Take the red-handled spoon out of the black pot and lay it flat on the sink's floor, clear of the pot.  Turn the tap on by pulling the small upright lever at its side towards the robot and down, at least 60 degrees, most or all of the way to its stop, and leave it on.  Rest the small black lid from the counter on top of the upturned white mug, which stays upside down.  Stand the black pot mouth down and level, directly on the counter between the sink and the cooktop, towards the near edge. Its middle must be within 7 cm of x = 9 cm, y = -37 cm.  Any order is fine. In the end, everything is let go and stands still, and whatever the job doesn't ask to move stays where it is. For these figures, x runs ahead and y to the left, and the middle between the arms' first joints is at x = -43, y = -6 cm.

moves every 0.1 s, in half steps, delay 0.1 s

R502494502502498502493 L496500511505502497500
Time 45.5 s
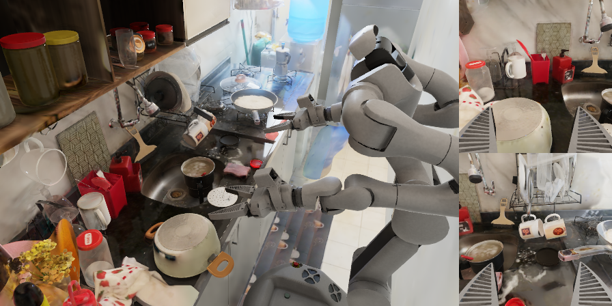C534 R543686577416539538541499591119e681632495 L491684451413538533537502593119e641629392

R501486506503496505493 L491500525507502495500
R504472513506492509473 L480500557514506488488
R507458519510486514477 L471502582523510484488
R508452522511486516467 L461496607530512481483
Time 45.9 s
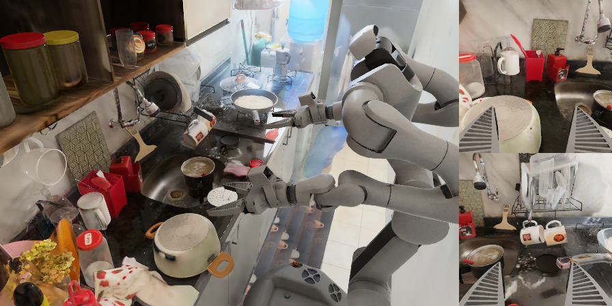C534 R544680580412532534535497593087e682632496 L488686461418541540540489591106e634641395

R507454519513486519479 L455496618532512477489
R507454519513486519468e510512532 L450490623534514478484e367648574
R504450521513486517479e509518538 L449490625536514478489e361624583
R502462513510488512483 L456496620532510477483
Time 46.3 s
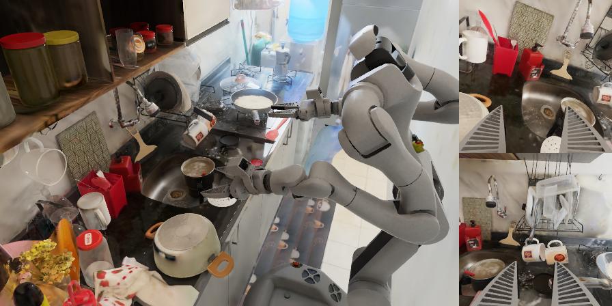C534 R545672584406520529528493596046e684634500 L482687483430544556543464583086e617664405

R501474508504492509494 L464500620531508475489
R499488504501496504500 L478502622531506475484
R498494502 L488506622529506475489e439524582
L501512620527504472490e459512572
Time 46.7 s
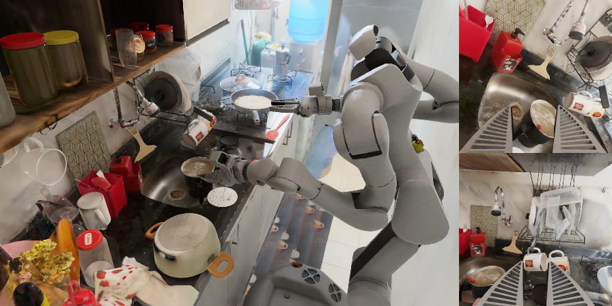C534 R546668585404514525524491597035e684636504 L477688510442541571538437568059e598677427

L506522613523502472500
L520524615523500472493
L530524617521498471500
L535528610520494469494
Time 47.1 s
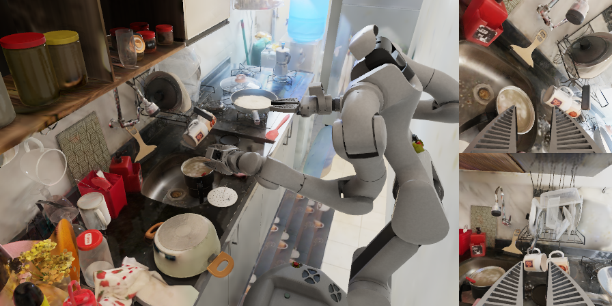C534 R546668585404514525524491597035e684636504 L481693534451540578524421556050e594677439

L542540603516494468500
L546544604514494468493
L548544604514492468495
L547544602514492470493
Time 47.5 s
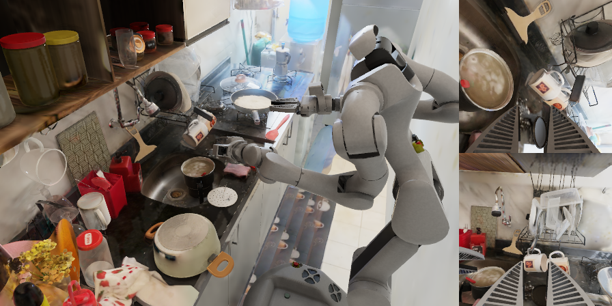C534 R546668585404514525524491597035e684636504 L489699554457541580507413548042e595676443

L549546602514492470495e486502510
L547546592511494473495e484502509
L543552579506496479500
L541550568504496489500
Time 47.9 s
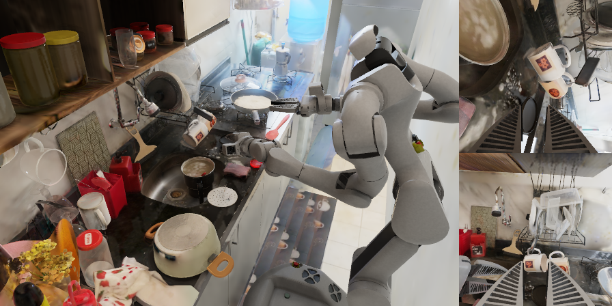C534 R546668585404514525524491597035e684636504 L500707575462542582487409540034e593676445

L540548560503498494500e484504501
L537550545e475508490
L527550533
L516534523
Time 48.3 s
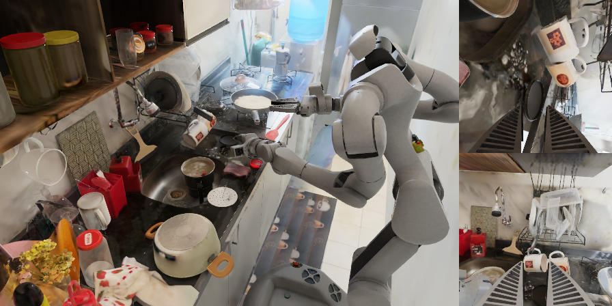C534 R546668585404514525524491597035e684636504 L509716587463542583483409538034e590676446

L510520514
L503506507e476508488
Le476508486
L491508492
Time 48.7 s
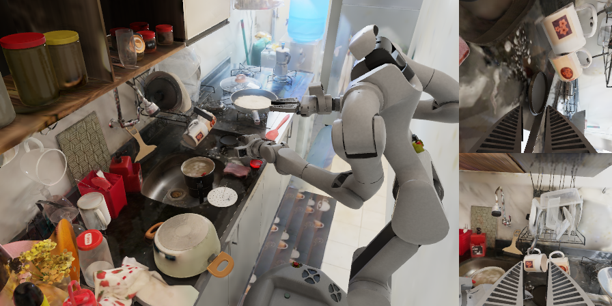C534 R546668585404514525524491597035e684636504 L512719590463542583483409538034e588677446

L494504497
L496502497
hold
hold
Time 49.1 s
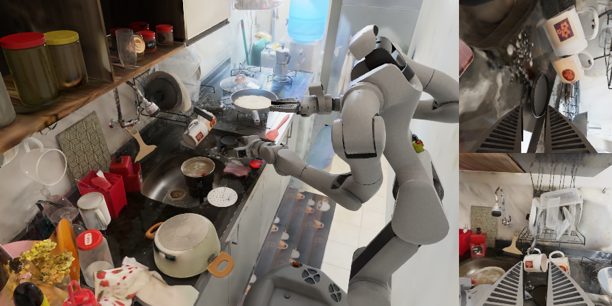C534 R546668585404514525524491597035e684636504 L511720589463542583483409539034e587677446

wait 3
L489510518
L480518531
L481514529
L484510523e448504505
L484510522e443504498
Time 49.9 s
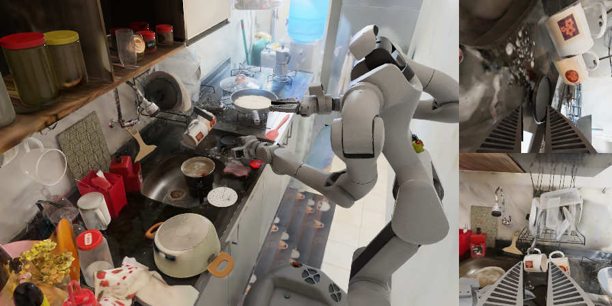C534 R546668585404514525524491597035e684636504 L509723595463542583482409538034e582677449

L480518511
L486510508
L494506511
L496504513e460500497
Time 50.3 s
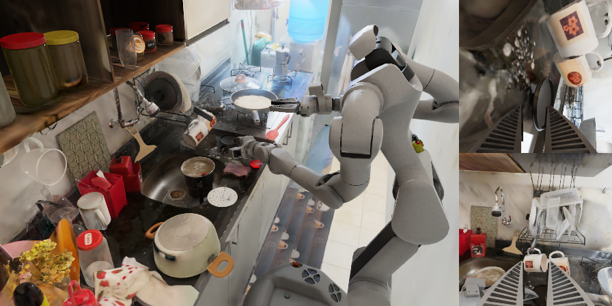C534 R546668585404514525524491597035e684636504 L506725597463543583483409539034e574678449

L494504511e454500494
L484512499
L489510504
L496506509
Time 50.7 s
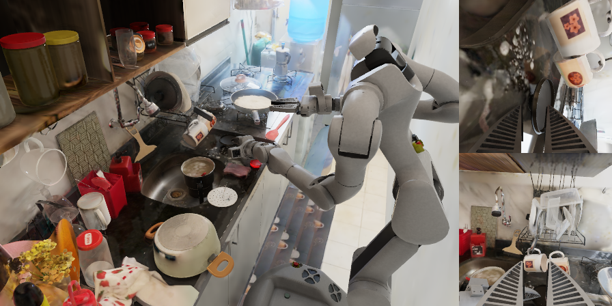C534 R546668585404514525524491597035e684636504 L505726599463542583483409539034e568677449

L497500508e470498499
L497498504e472498495
L489506494
L496504497500498502495
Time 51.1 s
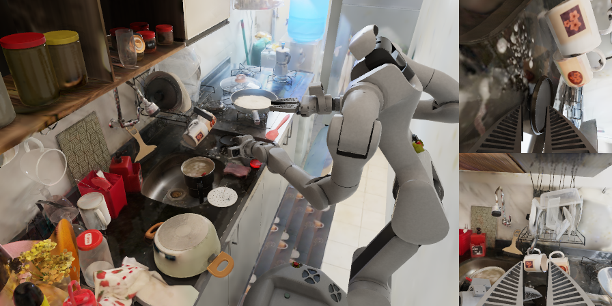C534 R546668585404514525524491597035e684636504 L505726600463542583483409538034e564677449

L500502500500498500495
L502502500500500500492
L502500500500500500492
L502500500500500500492
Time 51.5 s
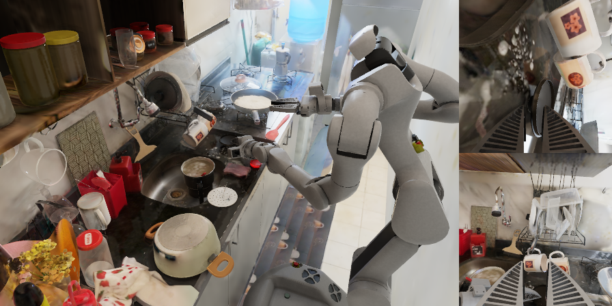C534 R546668585404514525524491597035e684636504 L505727600462542583483409538021e565677449

L500500500500500500492
L498500500500500500492
L498500500500500500493
L500500500500500500495
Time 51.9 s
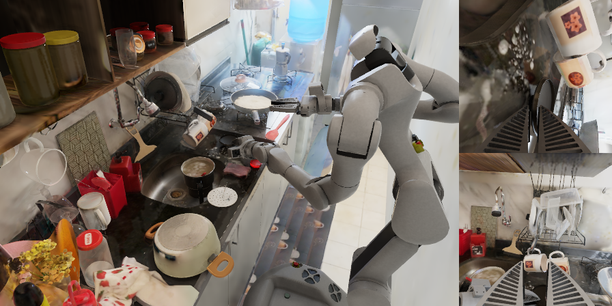C534 R546668585404514525524491597035e684636504 L505727600462542583483409538011e565677449

L500500500500500500495
L500500500500500500495
L500500500500500500495
L500500500500500500506
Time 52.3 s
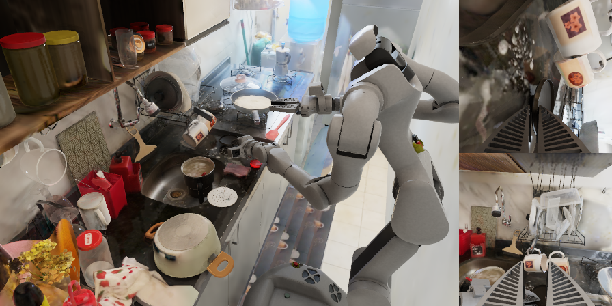C534 R546668585404514525524491597035e684636504 L505727600462542583483409538009e564677449

hold
hold
hold
L501492494
